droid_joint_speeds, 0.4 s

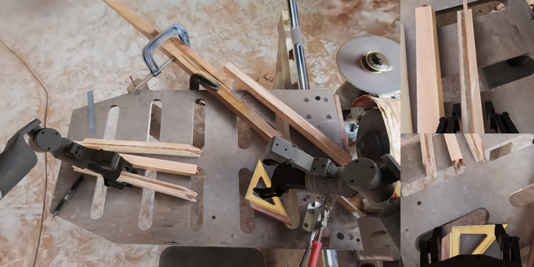R joints 5 55 -16 -123 19 49 52, 349 -129 145, 25 62 -74, 92 -38 0, 72. L joints -73 59 107 -72 -41 -22 -66, 372 241 34, -17 -68 -71, -97 24 0, 35. Camera 140 -3 863, 42 4 -91, 2 -100 -4

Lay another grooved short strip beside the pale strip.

[0.00, 0.00, 0.00, 0.00, 0.00, 0.00, 0.00, 0.00, -0.13, 0.15, -0.03, -0.23, 0.00, 0.15, -0.04, 0.58]
